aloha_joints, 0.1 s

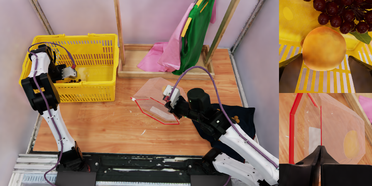R joints 41 49 45 -24 -11 -22, 212 -96 223, 53 71 -47, 85 -47 24, 1. L joints 21 128 111 -70 0 99, 408 501 73, 4 1 -100, -97 -22 -4, 86. Camera -167 0 971, 51 3 -86, 3 -100 -1
[0.367, 2.243, 1.940, -1.221, 0.005, 1.722, 0.97, 0.714, 0.862, 0.789, -0.420, -0.187, -0.387, 0.02]

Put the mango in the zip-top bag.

[0.372, 2.276, 1.975, -1.278, 0.003, 1.744, 0.97, 0.714, 0.862, 0.789, -0.420, -0.187, -0.387, 0.00]
